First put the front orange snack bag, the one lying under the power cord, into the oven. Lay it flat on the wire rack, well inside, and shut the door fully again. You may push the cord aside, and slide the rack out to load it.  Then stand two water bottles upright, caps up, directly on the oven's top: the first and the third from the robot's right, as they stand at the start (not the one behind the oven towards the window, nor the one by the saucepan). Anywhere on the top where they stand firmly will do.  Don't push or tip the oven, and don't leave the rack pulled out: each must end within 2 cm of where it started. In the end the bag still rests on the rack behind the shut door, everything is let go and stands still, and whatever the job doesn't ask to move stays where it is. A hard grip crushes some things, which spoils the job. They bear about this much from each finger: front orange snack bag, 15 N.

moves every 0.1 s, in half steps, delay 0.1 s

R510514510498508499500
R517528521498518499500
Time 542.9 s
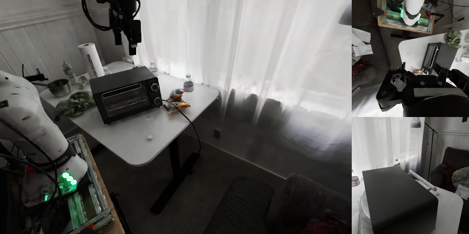C539 R453543397479598502435484574088e367479331

R530550536495532496500
R538566549495540496500
R533560545495538496500
R536562548497540498500
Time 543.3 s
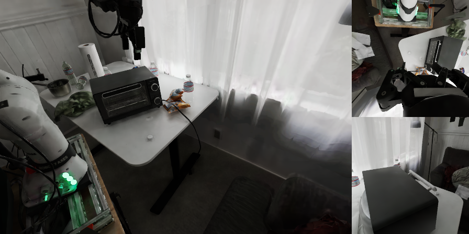C539 R457549401481598502444487582088e370478333

R539564548497544498500
R536554542498540496500
R537558544497542498460
R539562548495544496460
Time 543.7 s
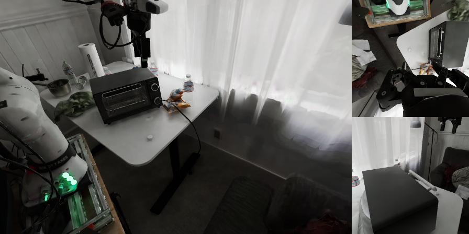C539 R462559407484599504460490591086e374477338

R536554542497540498460
R538558546497542498462
R541562549498544496472
R537554544498540496482
